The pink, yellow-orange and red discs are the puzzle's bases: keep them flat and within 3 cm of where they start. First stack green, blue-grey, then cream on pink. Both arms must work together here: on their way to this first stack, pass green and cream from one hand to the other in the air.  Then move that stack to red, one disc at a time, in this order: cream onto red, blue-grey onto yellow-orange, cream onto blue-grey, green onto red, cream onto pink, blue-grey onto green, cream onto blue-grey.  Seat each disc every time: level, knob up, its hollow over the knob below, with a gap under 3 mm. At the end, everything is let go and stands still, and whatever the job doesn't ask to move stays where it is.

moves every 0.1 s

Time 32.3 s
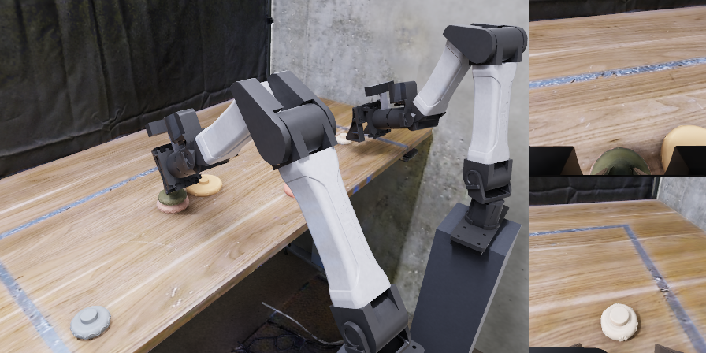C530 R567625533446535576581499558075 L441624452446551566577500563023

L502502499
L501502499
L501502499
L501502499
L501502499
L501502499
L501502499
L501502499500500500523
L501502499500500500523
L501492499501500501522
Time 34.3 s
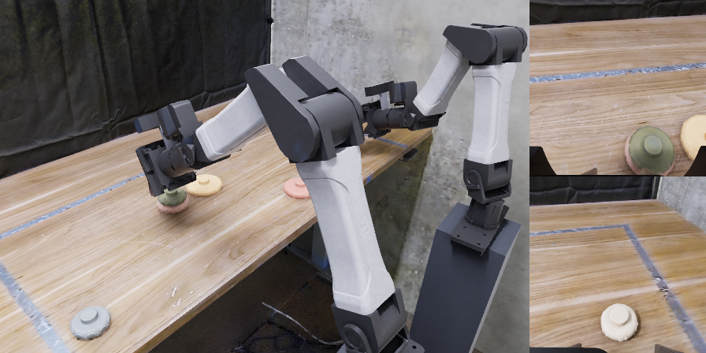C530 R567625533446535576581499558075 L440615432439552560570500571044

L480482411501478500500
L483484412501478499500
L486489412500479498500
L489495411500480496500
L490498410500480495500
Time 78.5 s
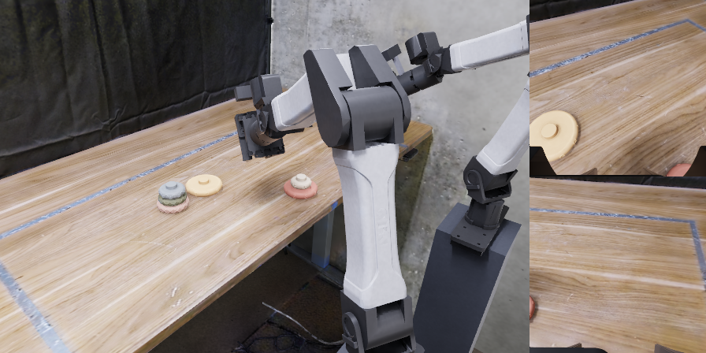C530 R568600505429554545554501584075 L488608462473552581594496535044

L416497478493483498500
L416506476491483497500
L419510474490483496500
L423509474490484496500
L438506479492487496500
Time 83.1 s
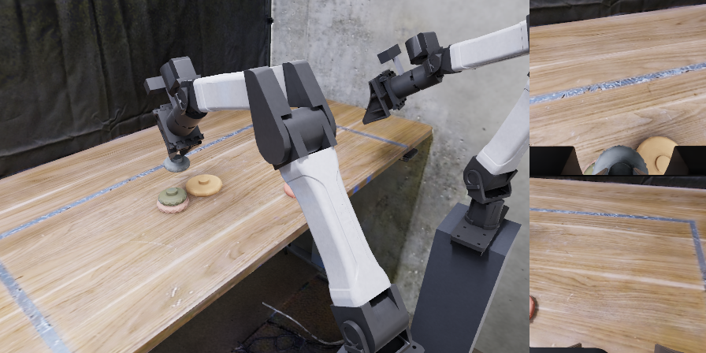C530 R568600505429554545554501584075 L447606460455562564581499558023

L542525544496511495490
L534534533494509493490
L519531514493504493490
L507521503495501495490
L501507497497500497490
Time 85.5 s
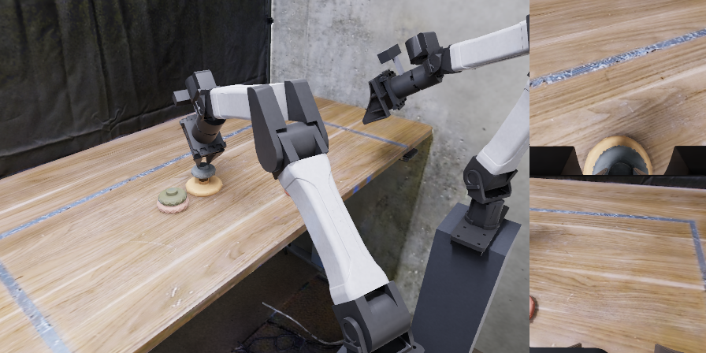C530 R568600505429554545554501584075 L458619472466570563587497550023

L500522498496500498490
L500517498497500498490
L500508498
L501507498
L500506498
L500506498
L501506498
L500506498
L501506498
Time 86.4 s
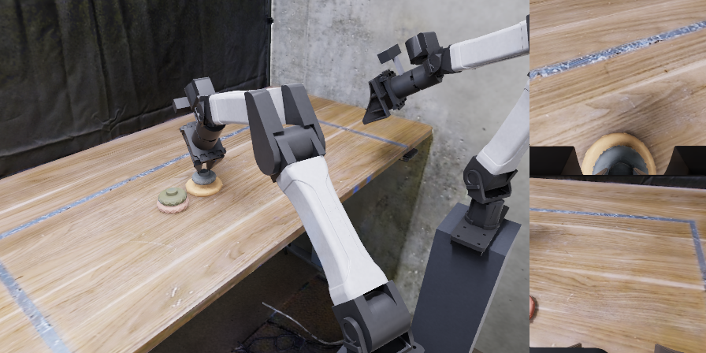C530 R568600505429554545554501584075 L457623472467571562587497550023

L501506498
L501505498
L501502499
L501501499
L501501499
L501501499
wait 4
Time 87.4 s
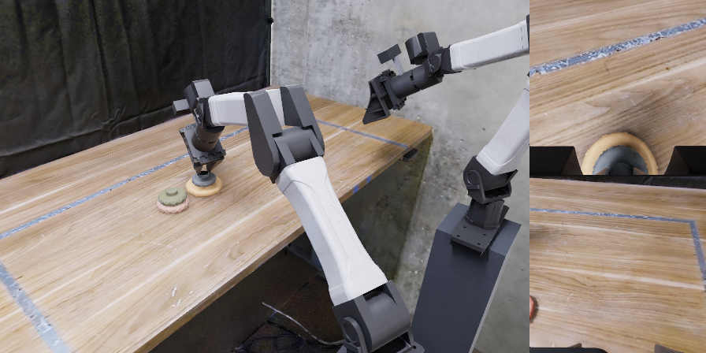C530 R568600505429554545554501584075 L457624472467572561587497550023

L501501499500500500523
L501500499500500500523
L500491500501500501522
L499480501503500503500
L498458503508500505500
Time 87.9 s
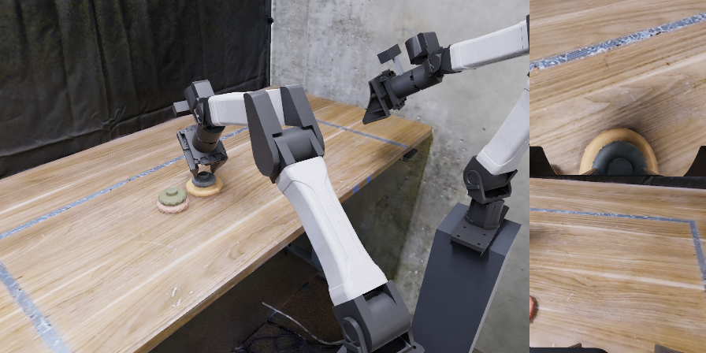C530 R568600505429554545554501584075 L458625471468574560587497550044

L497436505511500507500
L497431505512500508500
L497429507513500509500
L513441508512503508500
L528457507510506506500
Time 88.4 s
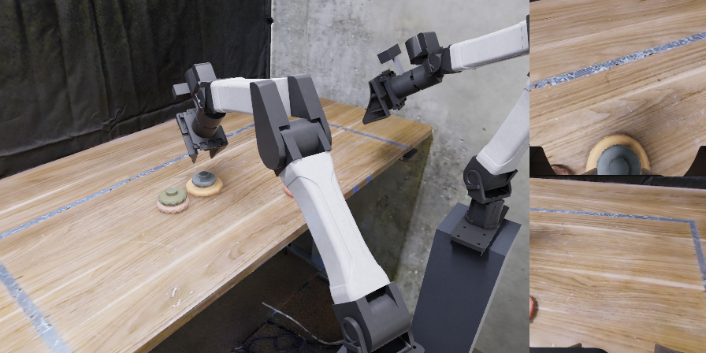C530 R568600505429554545554501584075 L459614470466569564587497549044

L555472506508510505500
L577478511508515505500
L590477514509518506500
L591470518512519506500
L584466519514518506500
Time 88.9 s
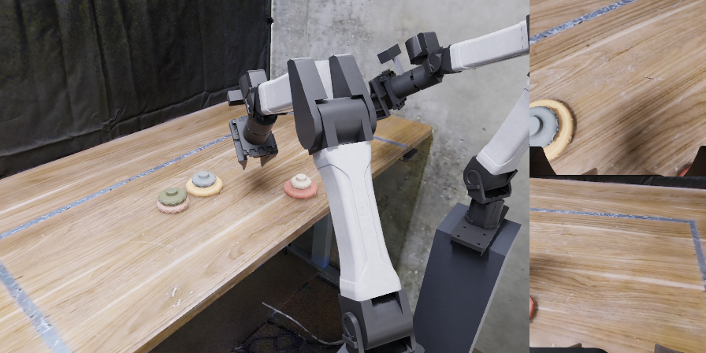C530 R568600505429554545554501584075 L493618469481572567595497530044

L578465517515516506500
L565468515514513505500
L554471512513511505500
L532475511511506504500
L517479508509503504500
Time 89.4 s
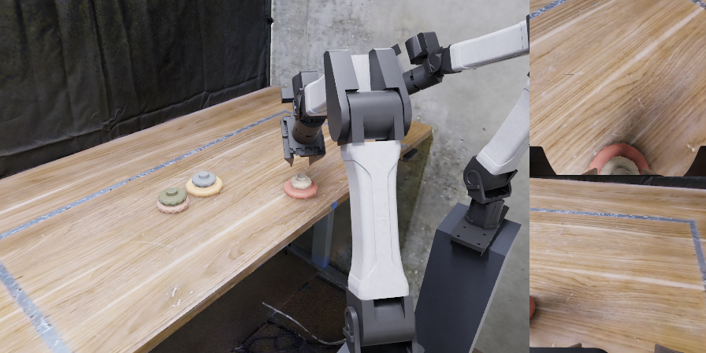C530 R568600505429554545554501584075 L520617471494569572599496512044

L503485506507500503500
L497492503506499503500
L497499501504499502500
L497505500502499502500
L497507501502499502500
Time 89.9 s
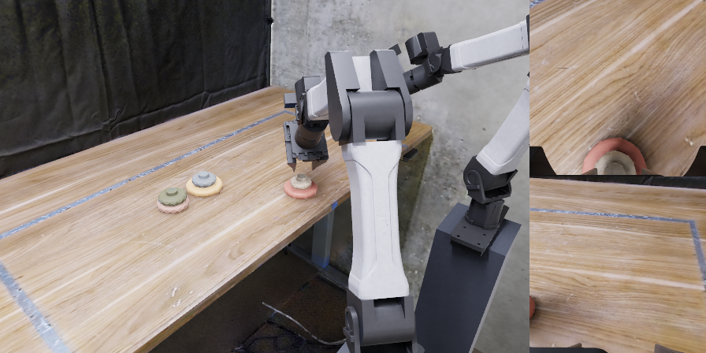C530 R568600505429554545554501584075 L521620469495570571599496511044

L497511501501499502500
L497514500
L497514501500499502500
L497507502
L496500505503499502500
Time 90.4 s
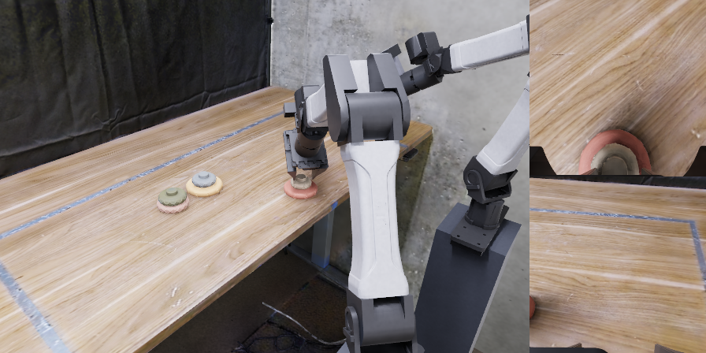C530 R568600505429554545554501584075 L521626468495573568599496511044

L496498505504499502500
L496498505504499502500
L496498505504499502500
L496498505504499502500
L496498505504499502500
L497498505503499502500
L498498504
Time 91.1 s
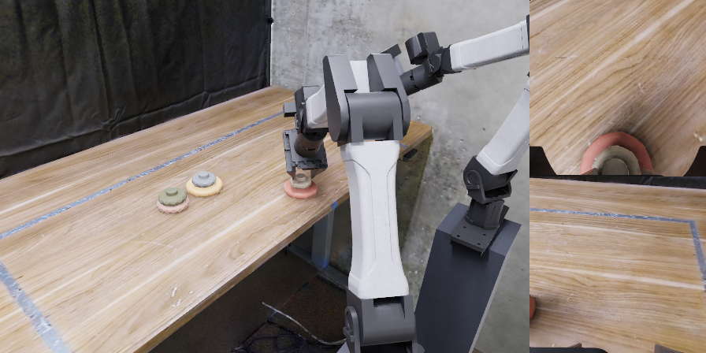C530 R568600505429554545554501584075 L521625469494572570599497512044

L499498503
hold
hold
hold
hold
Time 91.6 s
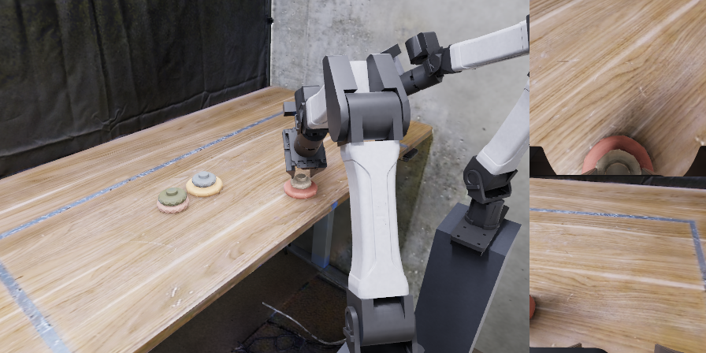C530 R568600505429554545554501584075 L520625469493571571599498512044

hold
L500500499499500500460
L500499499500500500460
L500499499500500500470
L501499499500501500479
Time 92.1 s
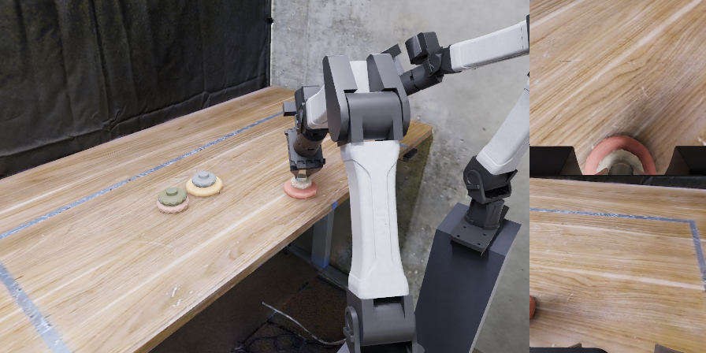C530 R568600505429554545554501584075 L520625469492571570599499513023

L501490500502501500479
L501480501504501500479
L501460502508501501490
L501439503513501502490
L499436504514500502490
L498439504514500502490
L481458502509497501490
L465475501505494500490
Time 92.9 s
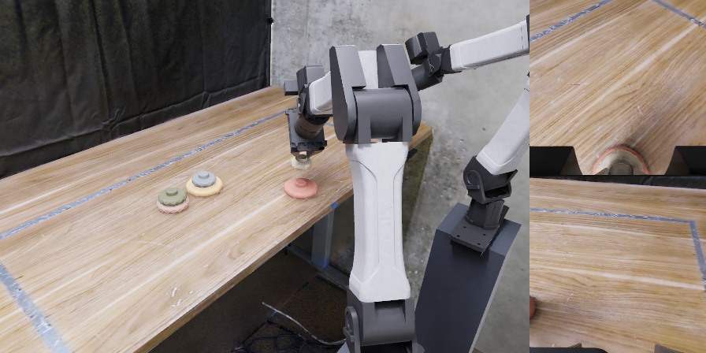C530 R568600505429554545554501584075 L518612470490564577599498514023

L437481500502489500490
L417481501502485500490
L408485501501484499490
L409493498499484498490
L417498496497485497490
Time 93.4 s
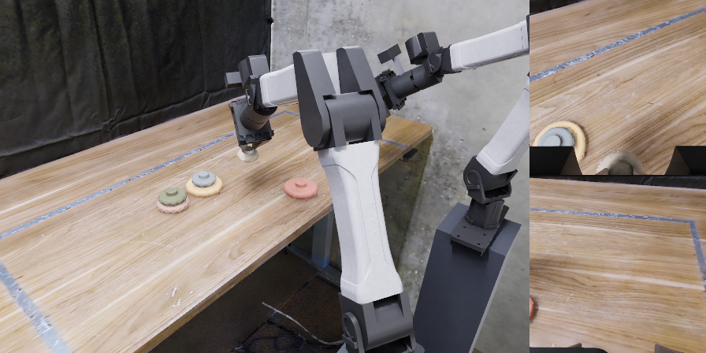C530 R568600505429554545554501584075 L482607470472562573593498537023

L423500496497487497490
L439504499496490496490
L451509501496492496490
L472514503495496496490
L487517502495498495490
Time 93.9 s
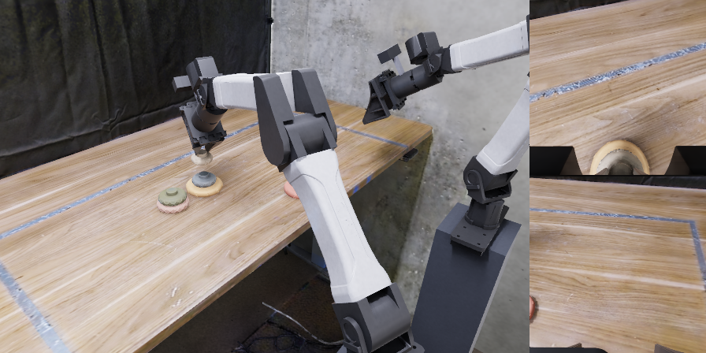C530 R568600505429554545554501584075 L457610471463566566586498550023

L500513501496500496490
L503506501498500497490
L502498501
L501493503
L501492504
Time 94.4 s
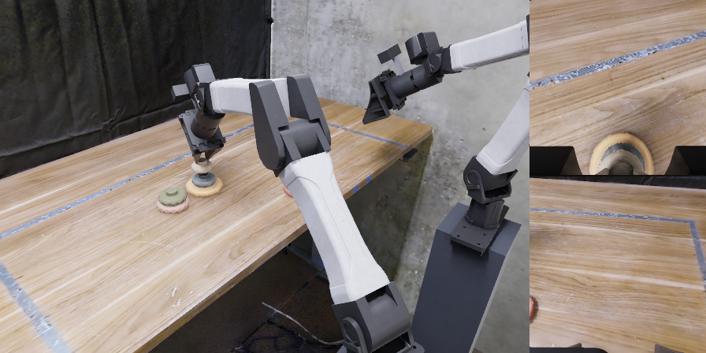C530 R568600505429554545554501584075 L457615470465570563586498551023

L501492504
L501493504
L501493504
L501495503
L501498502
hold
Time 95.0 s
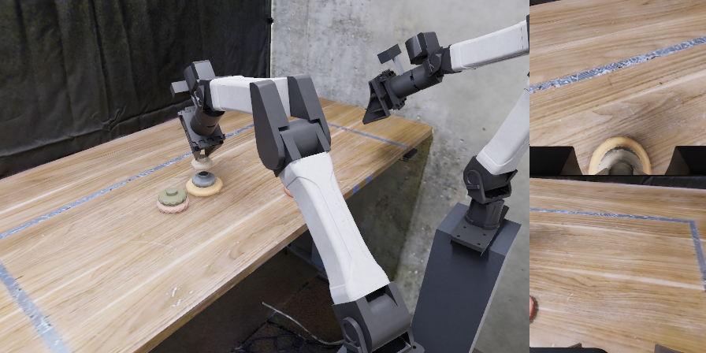C530 R568600505429554545554501584075 L457613471465569564586497551023

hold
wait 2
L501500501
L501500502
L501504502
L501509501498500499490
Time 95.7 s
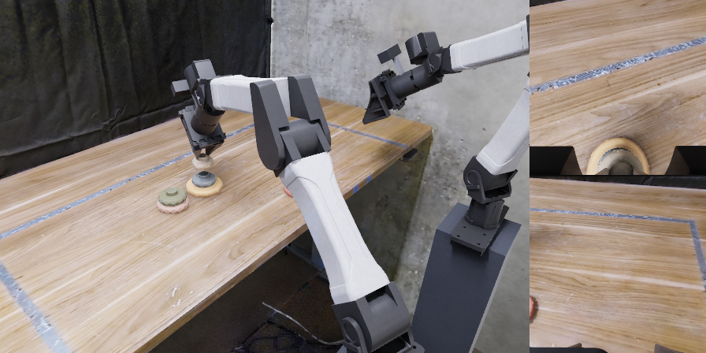C530 R568600505429554545554501584075 L458613471465568564586496550023

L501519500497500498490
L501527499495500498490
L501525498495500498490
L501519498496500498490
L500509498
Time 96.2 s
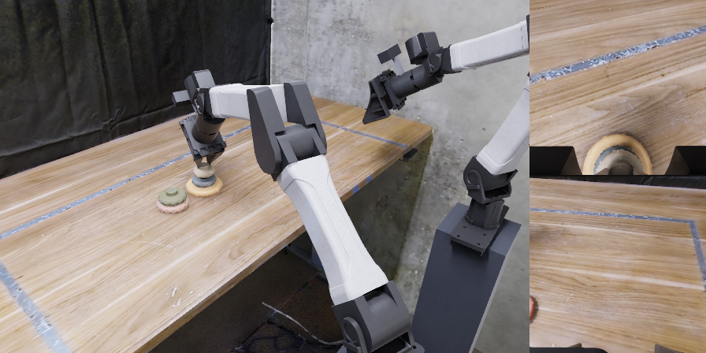C530 R568600505429554545554501584075 L458619472467571562586496550023

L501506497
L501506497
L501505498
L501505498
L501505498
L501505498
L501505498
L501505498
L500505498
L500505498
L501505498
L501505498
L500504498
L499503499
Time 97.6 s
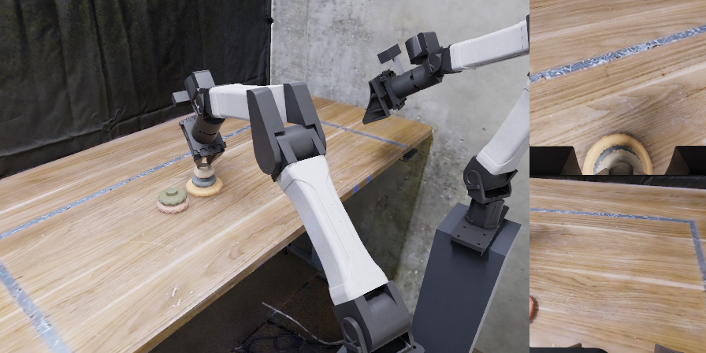C530 R568600505429554545554501584075 L458620472467572561586496550023

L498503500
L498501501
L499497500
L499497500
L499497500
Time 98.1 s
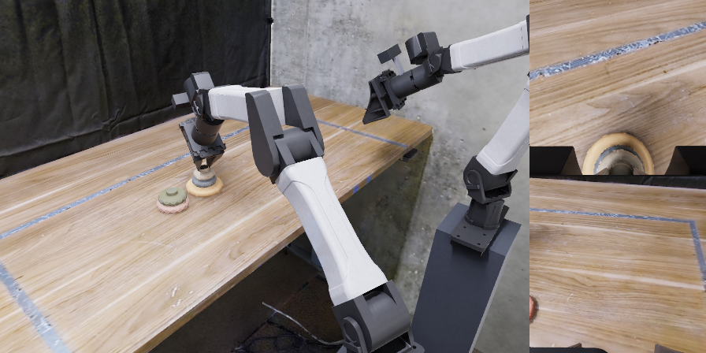C530 R568600505429554545554501584075 L458621472468573560586497550023

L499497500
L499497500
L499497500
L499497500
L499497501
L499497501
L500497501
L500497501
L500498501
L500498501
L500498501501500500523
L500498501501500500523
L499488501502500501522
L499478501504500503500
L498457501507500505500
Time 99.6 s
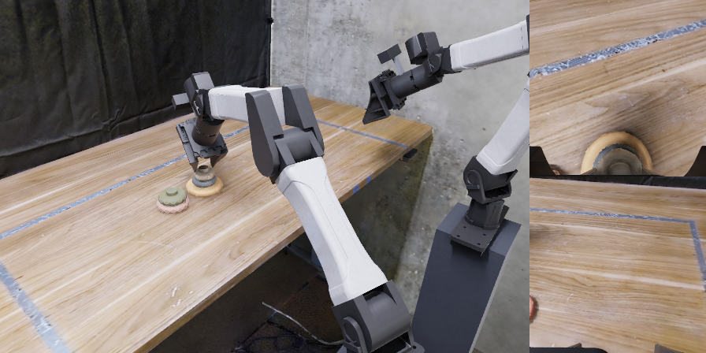C530 R568600505429554545554501584075 L458621472468573560586496550045

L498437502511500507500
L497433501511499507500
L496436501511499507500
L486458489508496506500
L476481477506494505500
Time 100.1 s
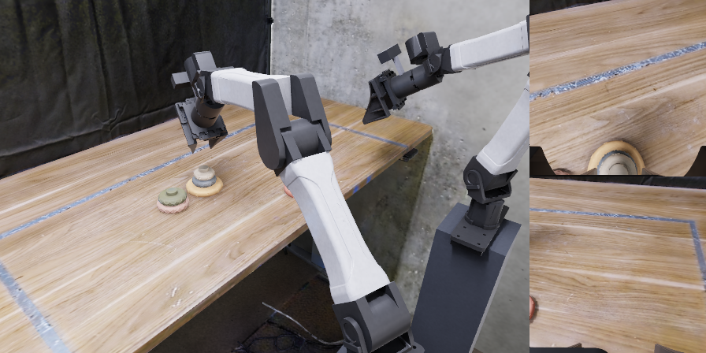C530 R568600505429554545554501584075 L458608471465567565586496550045

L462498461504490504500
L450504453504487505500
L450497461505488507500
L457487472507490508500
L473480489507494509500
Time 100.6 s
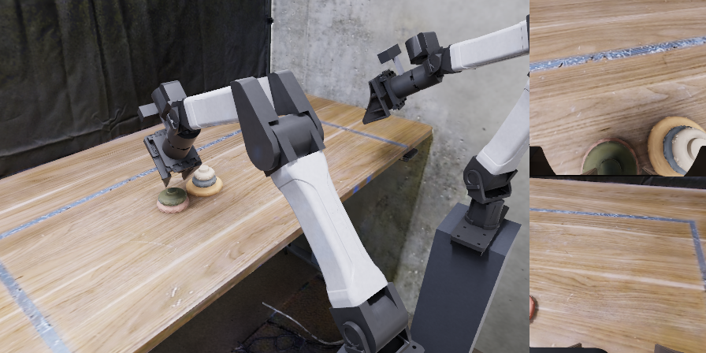C530 R568600505429554545554501584075 L443620452459572556578496562045

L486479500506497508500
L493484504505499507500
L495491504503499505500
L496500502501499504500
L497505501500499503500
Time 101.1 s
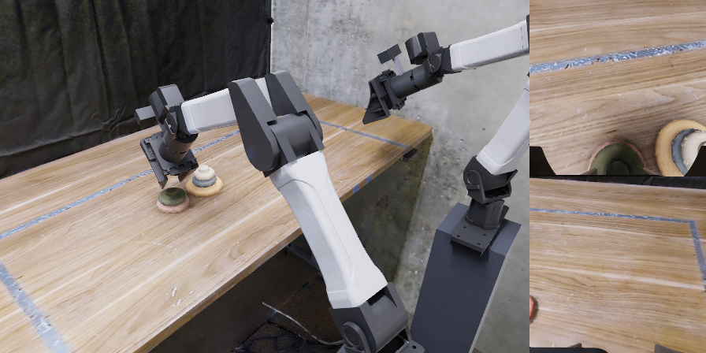C530 R568600505429554545554501584075 L442621452457570557578496563045

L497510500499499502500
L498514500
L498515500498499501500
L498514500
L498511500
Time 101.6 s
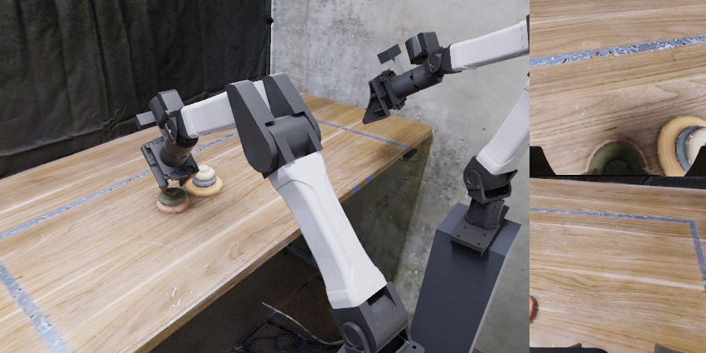C530 R568600505429554545554501584075 L442624452458571556578496563045

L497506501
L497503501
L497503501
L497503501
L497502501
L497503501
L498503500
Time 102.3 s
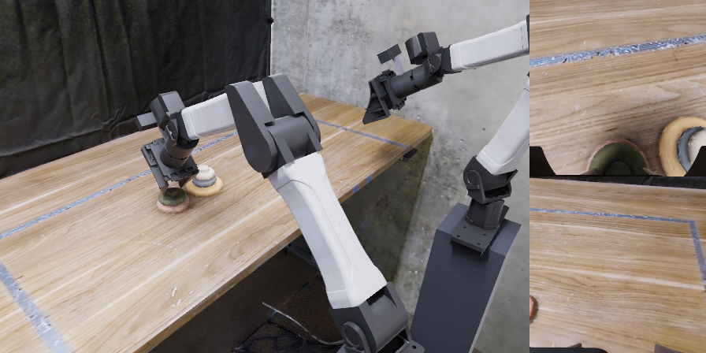C530 R568600505429554545554501584075 L442625452457571556577497563045

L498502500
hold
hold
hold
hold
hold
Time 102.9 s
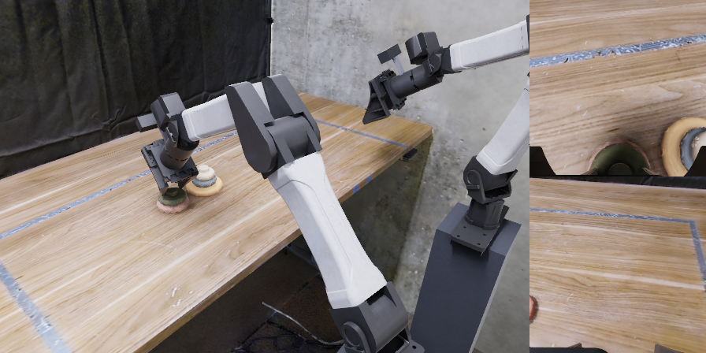C530 R568600505429554545554501584075 L441626452456571555577498564045

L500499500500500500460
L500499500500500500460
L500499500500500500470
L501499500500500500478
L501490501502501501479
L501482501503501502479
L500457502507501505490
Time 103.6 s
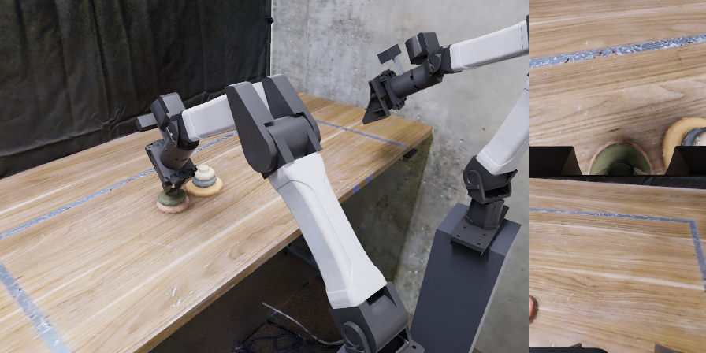C530 R568600505429554545554501584075 L441626452456571555577499564023

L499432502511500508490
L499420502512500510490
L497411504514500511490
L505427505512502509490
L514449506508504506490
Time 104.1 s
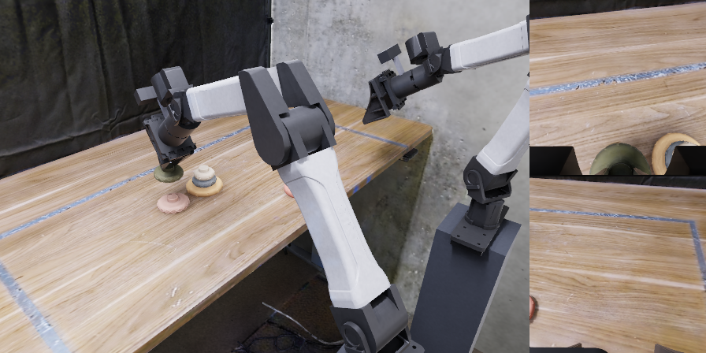C530 R568600505429554545554501584075 L441608452451562561577499563023

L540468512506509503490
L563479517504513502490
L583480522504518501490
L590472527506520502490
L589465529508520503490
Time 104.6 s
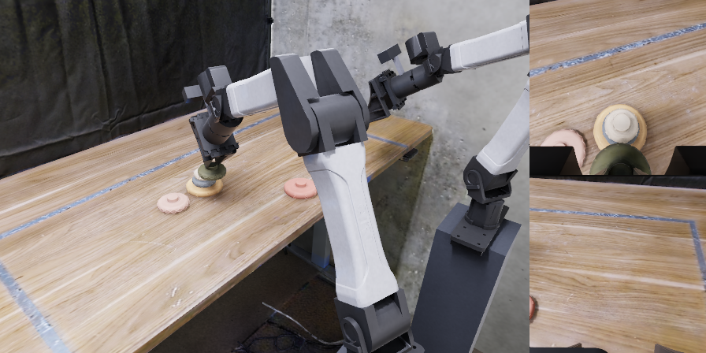C530 R568600505429554545554501584075 L469610458465565567588498548023

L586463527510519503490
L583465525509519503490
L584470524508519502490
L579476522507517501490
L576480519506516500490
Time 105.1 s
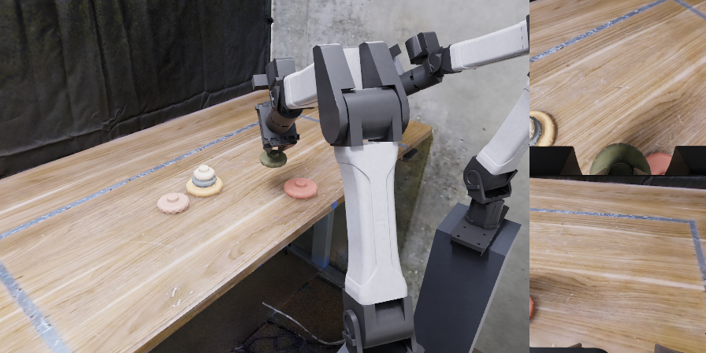C530 R568600505429554545554501584075 L505608468484563576597498523023

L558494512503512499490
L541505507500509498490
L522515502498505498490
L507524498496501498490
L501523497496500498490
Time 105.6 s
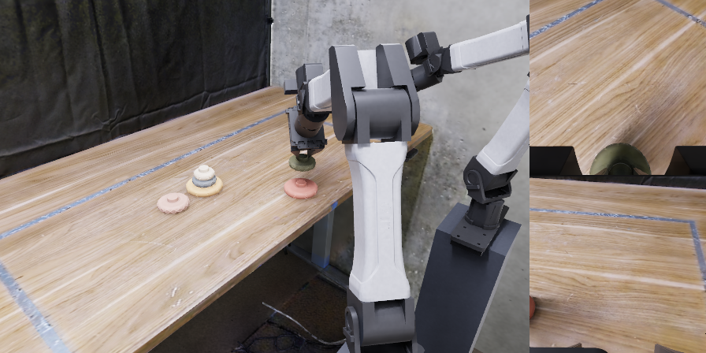C530 R568600505429554545554501584075 L520613470493566575599498512023

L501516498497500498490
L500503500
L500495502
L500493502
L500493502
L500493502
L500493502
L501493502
